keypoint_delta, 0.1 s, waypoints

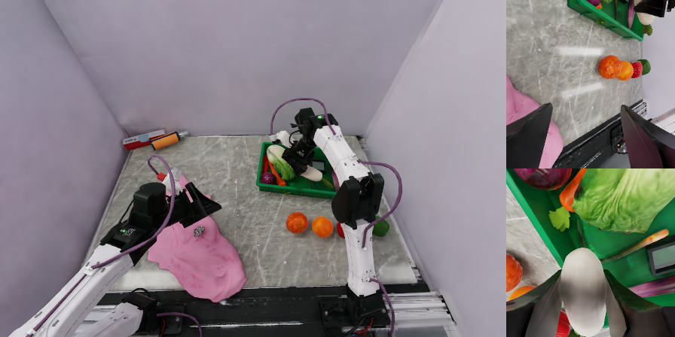R 177 691 544, -27 95 15, 46 0 89, 43. L -128 620 330, 58 48 66, 66 -75 -4, 75. Camera 823, 0 79 62, 100 -1 0

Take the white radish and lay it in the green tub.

R518515505563509550517503476 L500499501501497503495503501
